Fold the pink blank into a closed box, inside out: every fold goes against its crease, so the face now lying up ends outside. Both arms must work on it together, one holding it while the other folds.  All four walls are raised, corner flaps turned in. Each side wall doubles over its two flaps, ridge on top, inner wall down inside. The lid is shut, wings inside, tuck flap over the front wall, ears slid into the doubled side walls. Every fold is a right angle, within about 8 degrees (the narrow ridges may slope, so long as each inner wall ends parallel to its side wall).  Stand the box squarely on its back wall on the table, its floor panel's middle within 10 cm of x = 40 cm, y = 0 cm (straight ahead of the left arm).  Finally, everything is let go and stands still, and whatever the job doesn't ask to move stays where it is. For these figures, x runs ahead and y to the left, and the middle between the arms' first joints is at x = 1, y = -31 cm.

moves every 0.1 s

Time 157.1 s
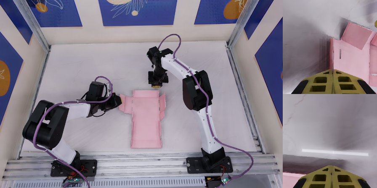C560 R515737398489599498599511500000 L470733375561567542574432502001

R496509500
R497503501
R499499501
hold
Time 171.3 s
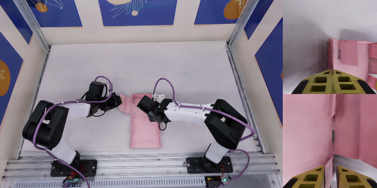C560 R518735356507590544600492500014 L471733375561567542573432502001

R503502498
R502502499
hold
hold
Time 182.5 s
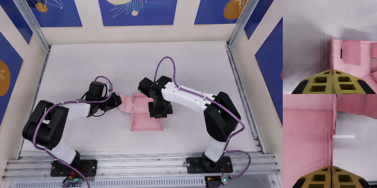C560 R519723346507600497600493504001 L471733375561567542573432502001

R498499508526501501499
R496501512527502502499
R496502516528502502499
R495502519530502503499
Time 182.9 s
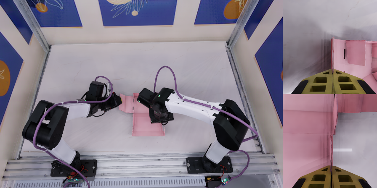C560 R520725344509598516599490505001 L470733375561567542573432502001

R494502523531503503499
R494501524532504504499
R493497525526504504499
R494494523520504505499 L501501498
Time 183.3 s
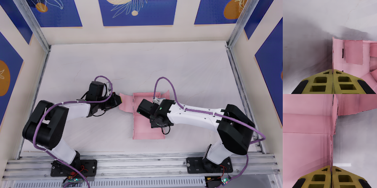C560 R520727345509594534599488505001 L470732376560567544574432502001

R493492522515504505499 L501501497
R494492519513504505499 L502501497
R495494517511504504499 L501502497
R495495516511504504499 L501502497
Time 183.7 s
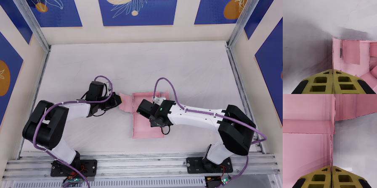C560 R520726346508592539599489504001 L470732376560567544574432502001

R495496514509504504499 L501501497
R495498511507503504499 L501502497
R495499506503503503499 L501502497
R495500502500502503499 L501502497
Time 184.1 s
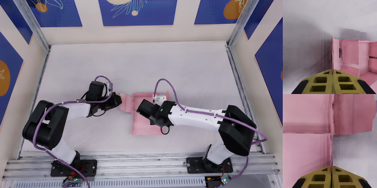C560 R519725350508588546600491501001 L471732375562566543573432500001

R496501499 L499502498
R498501498 L498503500
R498501498 L497503500
R498501498 L498503500
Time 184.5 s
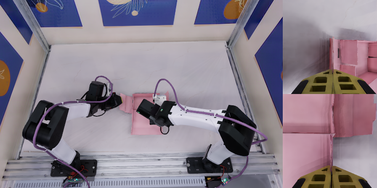C560 R519726350507588546600492500001 L471732375562566542573432500001

R499501499 L498502500
L498502500
L498501501
L498501502
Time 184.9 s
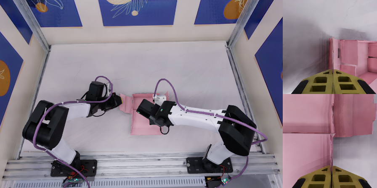C560 R519726350507589546600492500001 L471732375562567542573432501001

L498501501
L499501501
hold
hold
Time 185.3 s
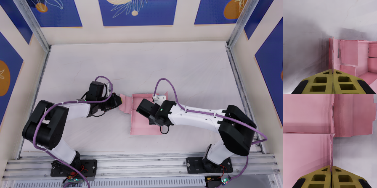C560 R518726350506589545600493500001 L471733374561567542573432501001

L499500502
L499500502
R502500499
R502500499
R502500499
R501500499500499499525
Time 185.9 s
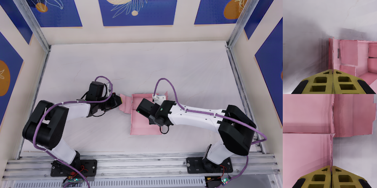C560 R518726350506589545600493500005 L471733375561567542573432502001

R501500500500499499525
R501500499500499499517
hold
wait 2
R499486490495499501500
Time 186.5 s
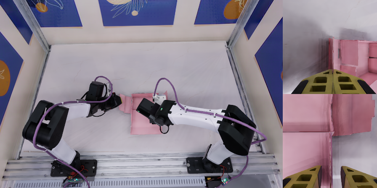C560 R518725350506589545600493500025 L470733375561567542573432503001

R499473480490500502500
R500471468486500503500
R505477460485501504500
R510487455485500503500
